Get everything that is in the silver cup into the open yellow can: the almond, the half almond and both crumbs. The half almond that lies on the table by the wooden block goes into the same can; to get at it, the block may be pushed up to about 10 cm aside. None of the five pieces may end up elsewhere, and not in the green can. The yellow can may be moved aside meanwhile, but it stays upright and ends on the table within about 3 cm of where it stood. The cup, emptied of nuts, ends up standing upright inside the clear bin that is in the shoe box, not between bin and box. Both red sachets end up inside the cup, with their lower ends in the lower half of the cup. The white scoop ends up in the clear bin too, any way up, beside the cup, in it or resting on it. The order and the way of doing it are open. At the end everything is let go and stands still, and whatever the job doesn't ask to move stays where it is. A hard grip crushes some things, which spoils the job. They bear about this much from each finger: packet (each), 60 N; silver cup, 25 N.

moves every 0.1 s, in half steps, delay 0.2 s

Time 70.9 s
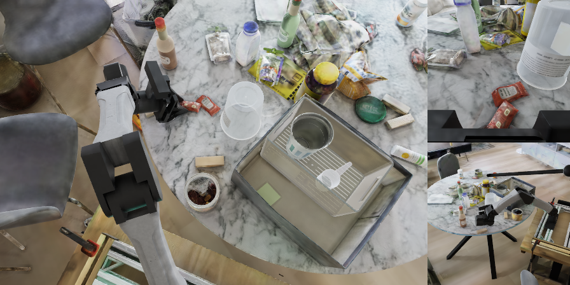C570 R481688349582541540543502410036

R509510489493502501494
R507510488493502501494
R507510488493502501495
R507510490493500501494
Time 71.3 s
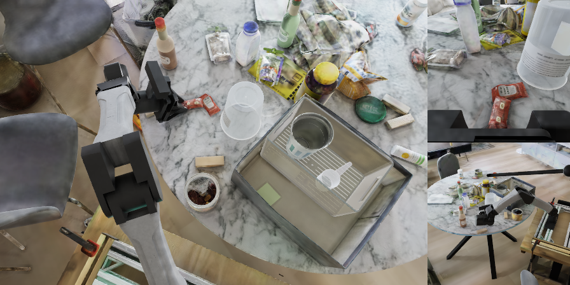C570 R481688350582541540543503410026

R507510490493500501495
R507510490493500501495
R507510490493500501507
R507510490493500501500
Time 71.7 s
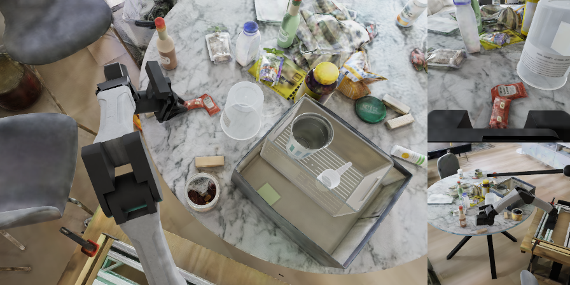C570 R481688349582541540543503410022

R507510490493502501500
R507510490494502499500
R507510490494502499500
R507510490494500499500
R507510490494500499500
R507510490494500499500
R507482490494502499500
R507456490494502499500
R517418496497502501500
R523380508508502501500
R525340524522500505500
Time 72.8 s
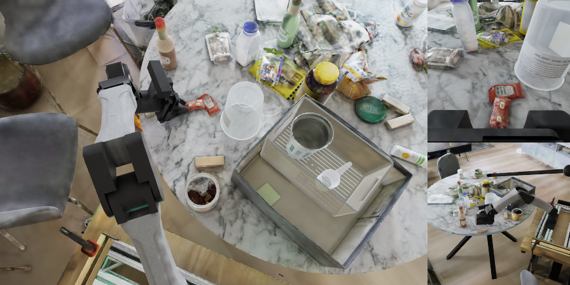C570 R482688348582544537542499409022

R509346530526498505500
R507326538534496508500
R512322538536496512500
R506360527529494508500
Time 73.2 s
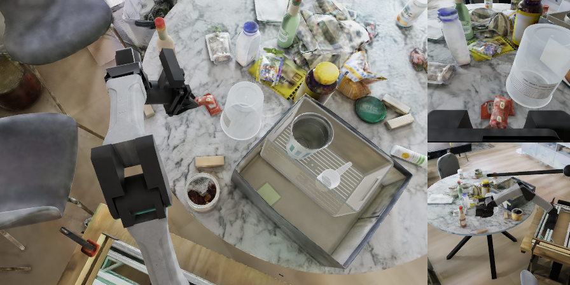C570 R489676348582546534539500408022

R515348526530496511500
R521336527535494515500
R509360526532494512500
R517342521536494513500
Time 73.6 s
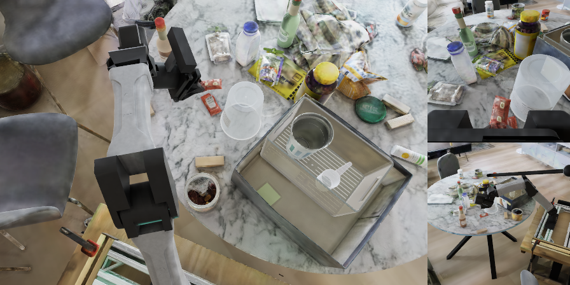C570 R494661351579549538538511408022

R528330516540496519500
R515358515535496515500
R529350504535498520500
R537372486529502524500
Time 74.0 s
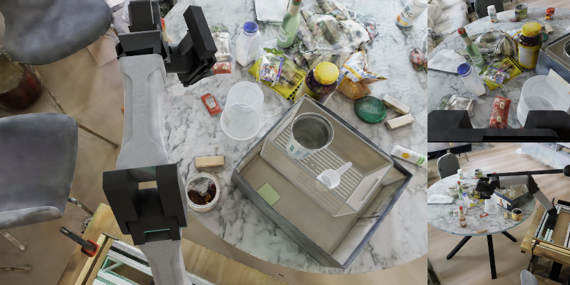C570 R499647355574552543536524410022

R546388474525504528500
R546402465522506529500
R547420457520510530500
R542434453516512533500
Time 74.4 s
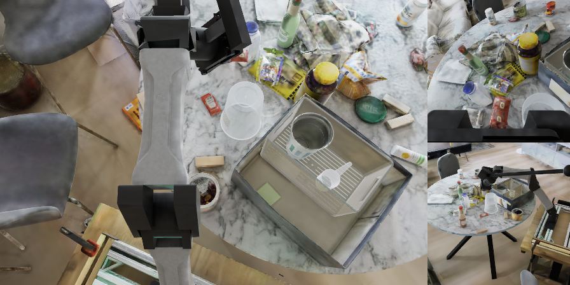C570 R509635354568557546529536411022

R532442457515510531500
R535448454515512531500
R537454451514514532500
R532454453514512528500
